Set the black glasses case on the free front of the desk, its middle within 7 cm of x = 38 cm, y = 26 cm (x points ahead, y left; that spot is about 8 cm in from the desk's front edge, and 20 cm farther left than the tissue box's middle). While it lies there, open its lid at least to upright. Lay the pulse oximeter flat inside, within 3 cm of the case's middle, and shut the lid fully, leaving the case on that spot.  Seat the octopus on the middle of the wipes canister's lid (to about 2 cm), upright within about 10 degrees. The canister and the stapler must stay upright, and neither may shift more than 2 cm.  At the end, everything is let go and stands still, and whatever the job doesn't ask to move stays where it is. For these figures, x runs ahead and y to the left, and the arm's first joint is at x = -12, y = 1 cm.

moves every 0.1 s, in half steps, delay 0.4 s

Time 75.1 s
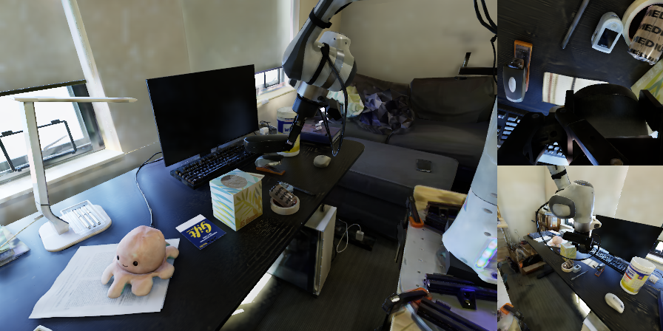C526 R529585453465593510474500404065e597449375

R487486418
R487486416502504500490
R486484413502506500490
R481484405502506500490
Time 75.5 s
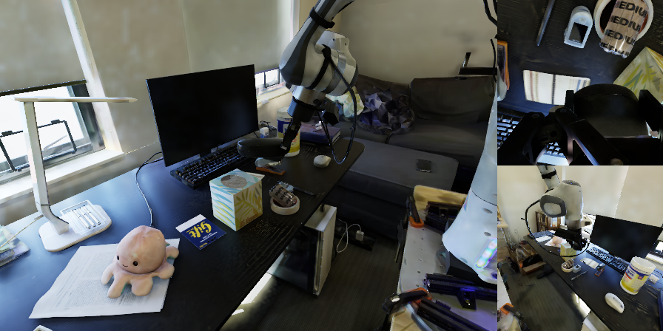C526 R524584442465593511470500405065e598447371

R488484422
R489486418502506502490
R489486418502506502490
R482486407502508502490
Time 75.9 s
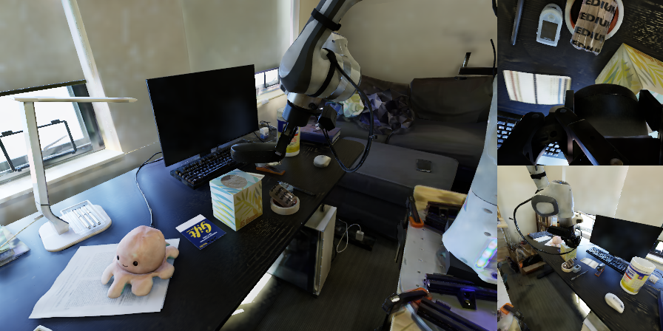C526 R519583431466593512467500406065e600447368

R490486424
R490486422500506502490
R492486424500506502490
R487486418502508502490
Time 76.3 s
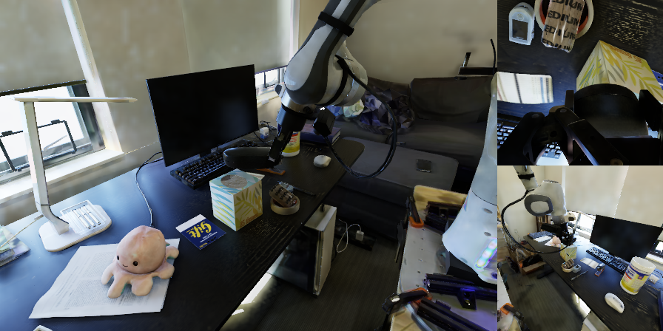C526 R514583420466593513464500407065e601446365

R496488437502506502490
R497490435502508502490
R493488432502508500490
R486488423502510500490
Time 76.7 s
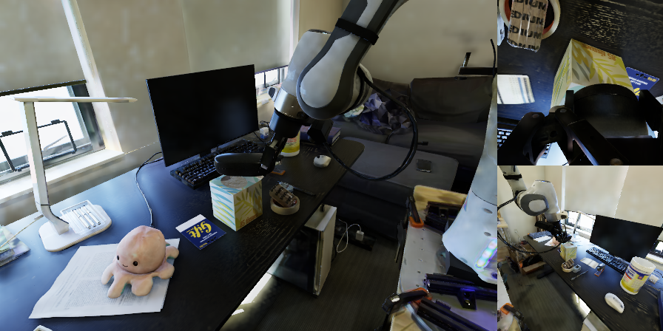C526 R508582408466593514461500408065e602445363

R494488443502508500490
R492488442502508498490
R486488442504508499490
R481488431505510497490
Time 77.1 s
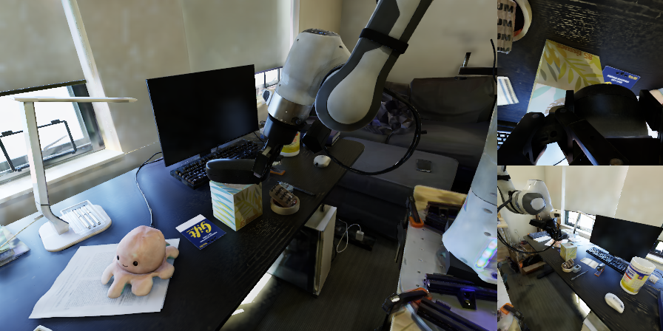C526 R504582397466593515458499409065e602445361

R489488450505508497490
R484496451505510495490
R481504449505510495490
R476510440505510495490
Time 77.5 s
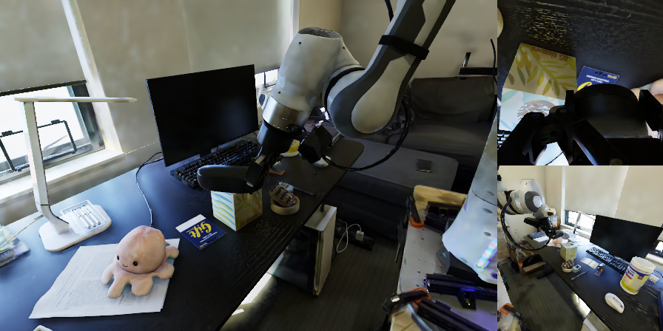C526 R500581385465592515456497410065e602445359

R474532438505510497490
R472550442503508496490
R474558452503508496490
R477574463501506496490
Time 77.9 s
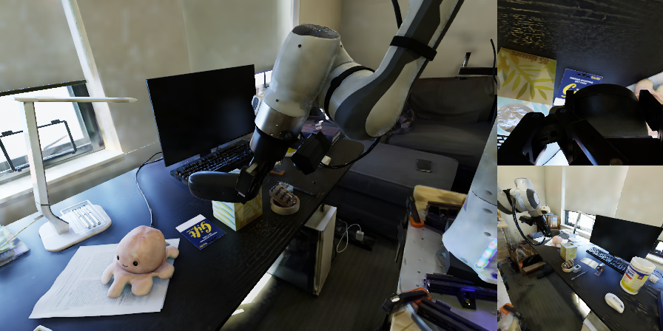C526 R497580375466593516452498412065e600445358

R478586469
R482576481
R485586490
R486590496
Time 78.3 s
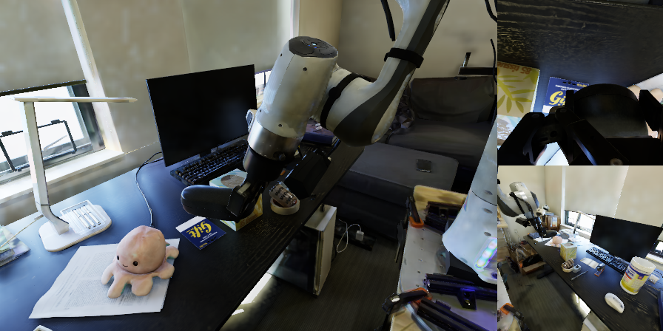C526 R493586366466592518450499414065e594448363

R490570499
R492572499
R492574499
R492578499
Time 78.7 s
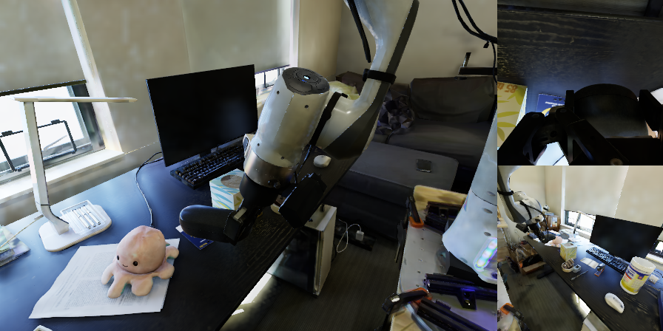C526 R492597362467593518449498414065e584453370

R492580497
R492560499
R492550499
R494542501
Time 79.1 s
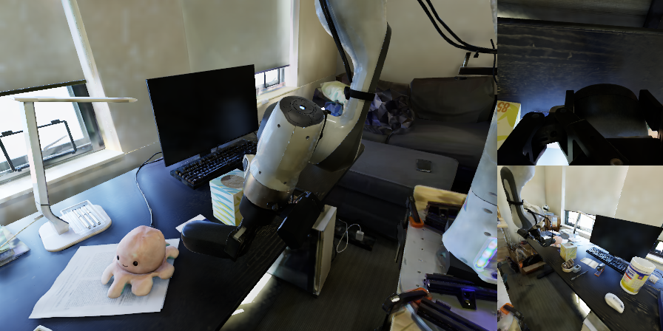C526 R491608361468593517448498414065e575459375

R495536503
R498534502
R497526504
R497522504
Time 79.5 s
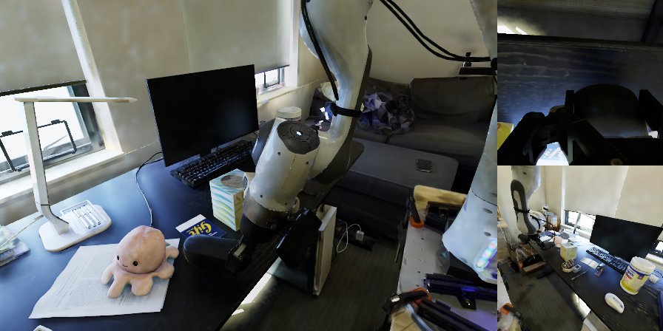C526 R491617361468593517448498415065e568465378

R499520504506500501490
R499520504506500501490
R501516504506498501490
R501518504506498499490
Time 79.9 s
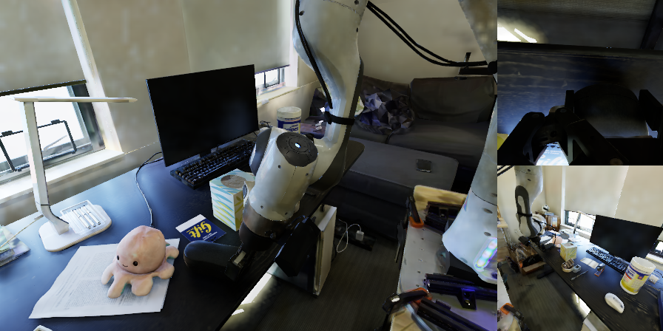C526 R490621360468593517448498415065e565469380

R501518504506498499490
R501518504506500501490
R501514504506498501490
R501508504506498501490
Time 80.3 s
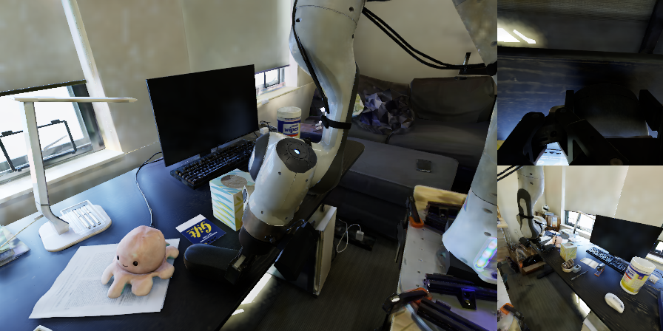C526 R490624360468593517448498415065e564471380

R501504504508498499490
R501504504508500499490
R503502505508500499490
R503502505506500499490
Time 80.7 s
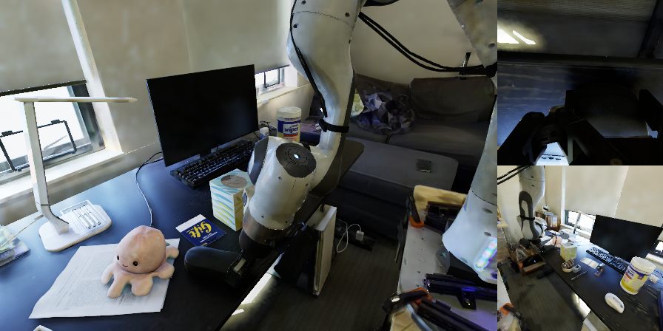C526 R490626360468593517448497415065e563472381

R503502505
R503500505
R503500505
R503500505
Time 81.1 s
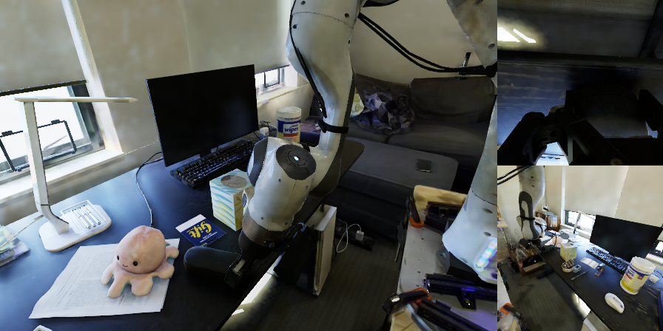C526 R490626360468593518448498415065e562473381

R503500505
R503500505502500500522
R504500503502500500522
R504500503502500500522
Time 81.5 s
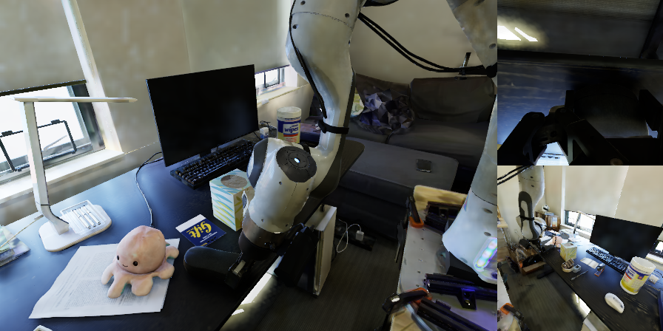C526 R490626360468593519448499414065e562473380

R504500503500500500515
R504498501500500500505
hold
hold
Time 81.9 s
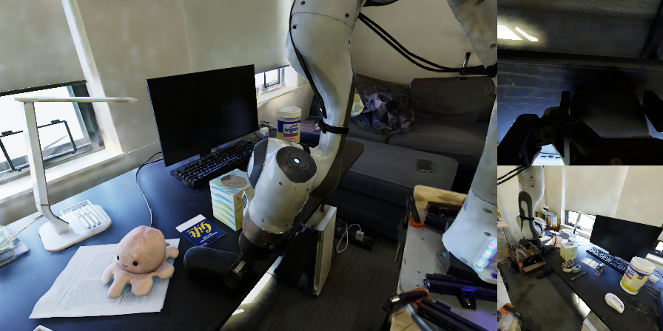C526 R490627361468593519448500414077e562473380

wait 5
R492488501495494489500
R488486502494492487500
R479476505489488478500
R475476507489486480500
R466472510485482476500
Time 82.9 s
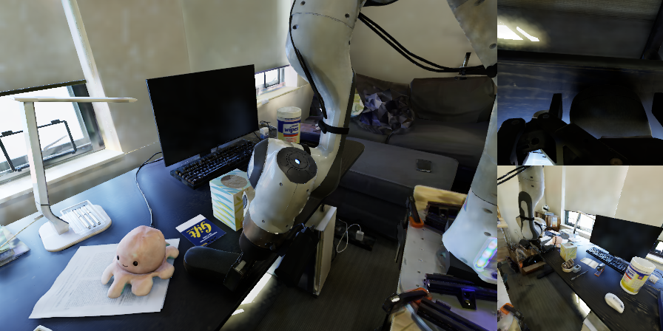C526 R490627361469593519448500415087e562473380

R471476508485482480500
R464470509479478473500
R462474513478476467500
R458480512479476465500
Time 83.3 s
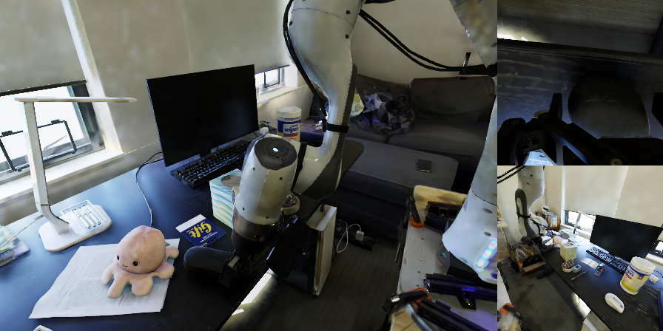C526 R489624361478596516451503413087e563472380

R459490507478480471500
R460506501480486481500
R464516497483490490500
R466520497487494494500
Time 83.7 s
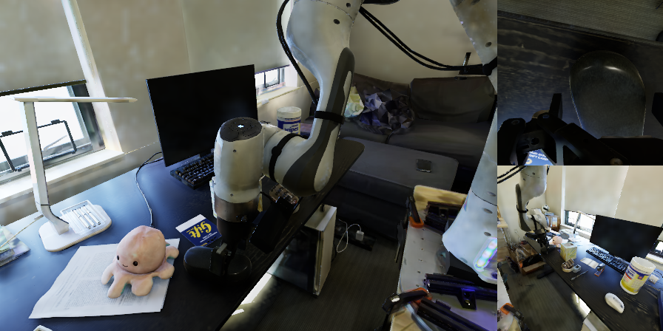C526 R485619363490599509458504409087e565471385

R472516500489496494500
R471514502490498497500
R471514502492498497500
R473514502492498497500
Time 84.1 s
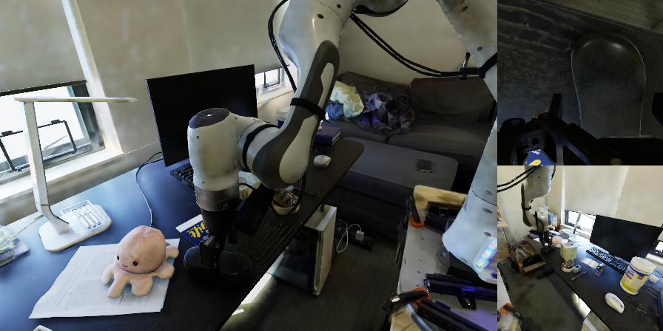C526 R481618365498600504464503407087e565475390

R477512503492498497500
R480510501494496497500
R484508500494496497500
R486506500494496497500
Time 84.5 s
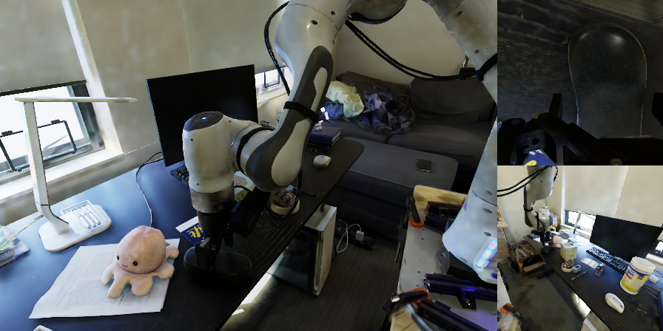C526 R479619365499600503464502407087e564477391

R486506500494498497500
R486506500494498497500
R488506498494498497500
R490506497
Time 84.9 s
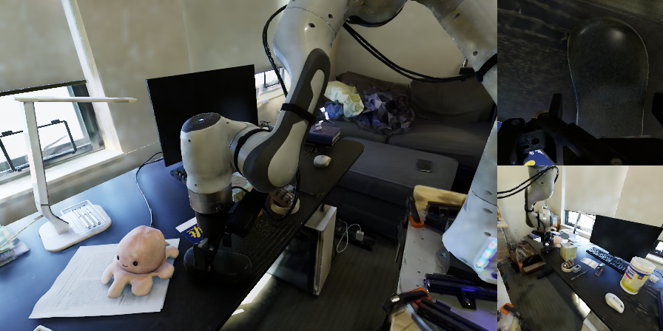C526 R478620365499600502464502407087e563479392

R496504497
hold
hold
R502496500
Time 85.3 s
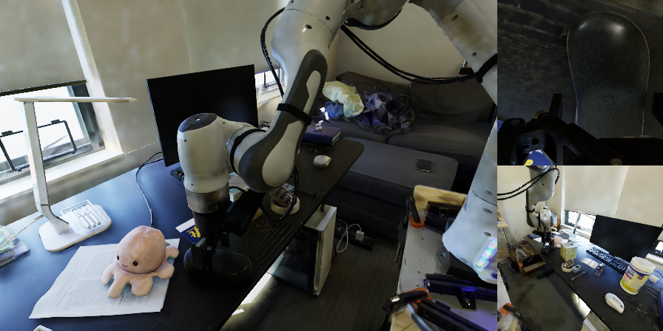C526 R477621366500600501465501406087e563480392

R502496502
R502496502
R504496503
R504496503
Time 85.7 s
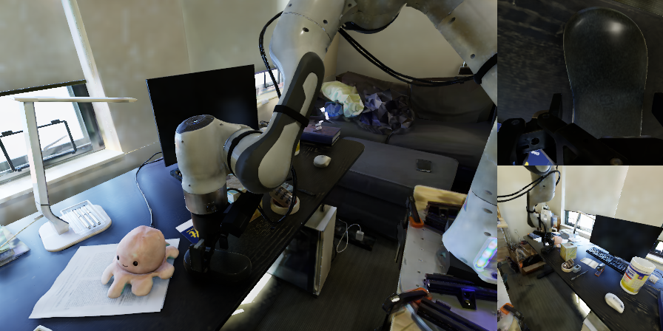C526 R476621365501600500465500406087e562481393

R504496503
R504496503
R504496503
R504498503
R504498503
R504498501
R504498501
R504498501
R504498501
R504498501502500500460
R502498500500500500460
R500500500500500500460
R500500500500500500460
R500500500500500500460
R500502500500500500460
R500502500500500500460
